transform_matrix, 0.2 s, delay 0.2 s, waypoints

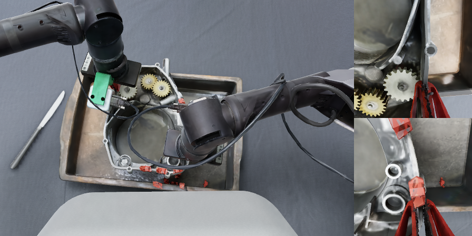R 323 -51 144, 5 4 -100, -18 -98 -4, 6. L 480 99 152, -6 1 -100, 27 96 -1, 4. Camera 147 7 885, 33 -5 -94, -3 -100 4
right matrix: 0.983 -0.176 0.049 0.323 -0.178 -0.983 0.037 -0.051 0.041 -0.045 -0.998 0.144; gripper: 0.006
left matrix: -0.961 0.270 -0.060 0.480 0.271 0.963 0.006 0.099 0.059 -0.011 -0.998 0.152; gripper: 0.004

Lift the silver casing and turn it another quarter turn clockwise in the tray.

right matrix: 0.985 -0.165 0.046 0.321 -0.167 -0.985 0.046 -0.048 0.038 -0.053 -0.998 0.144; gripper: 0.000
left matrix: -0.962 0.268 -0.054 0.482 0.269 0.963 -0.003 0.099 0.051 -0.018 -0.999 0.154; gripper: 0.000
